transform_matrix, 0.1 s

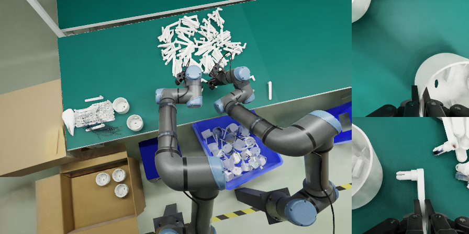R 792 -109 32, 34 36 -87, 73 -68 0, 7. L 727 20 59, 5 -5 -100, 70 -71 7, 5. Camera 287 215 1231, 26 -6 -96, -21 -98 0
right matrix: 0.591 0.732 0.340 0.792 0.636 -0.682 0.361 -0.109 0.496 0.003 -0.868 0.032; gripper: 0.007
left matrix: 0.715 0.698 0.045 0.727 0.699 -0.713 -0.051 0.020 -0.004 0.069 -0.998 0.059; gripper: 0.005

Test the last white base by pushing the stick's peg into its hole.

right matrix: 0.589 0.732 0.341 0.787 0.637 -0.681 0.362 -0.102 0.497 0.004 -0.868 0.033; gripper: 0.000
left matrix: 0.708 0.705 0.045 0.729 0.707 -0.706 -0.050 0.018 -0.004 0.067 -0.998 0.053; gripper: 0.021
